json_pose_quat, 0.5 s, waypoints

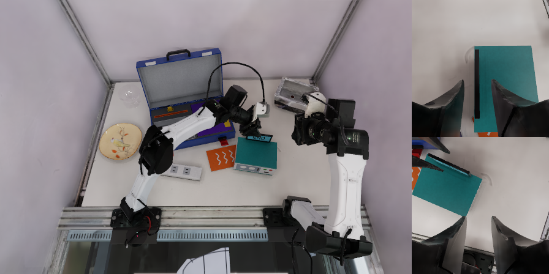R 221 -303 286, 68 18 -71, 26 -97 0, 30. L 306 -194 174, -13 -88 -46, -99 16 -1, 33. Camera -179 -3 962, 50 3 -86, 0 -100 -3
{"right": {"position": [0.221, -0.303, 0.286], "rotation": [0.051, -0.918, -0.119, -0.376], "gripper": 0.030}, "left": {"position": [0.306, -0.194, 0.174], "rotation": [0.393, 0.551, -0.652, 0.342], "gripper": 0.033}}

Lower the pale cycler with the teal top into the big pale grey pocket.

{"right": {"position": [0.220, -0.303, 0.284], "rotation": [0.053, -0.919, -0.117, -0.373]}, "left": {"position": [0.308, -0.200, 0.136], "rotation": [0.390, 0.556, -0.656, 0.329], "gripper": 0.032}}
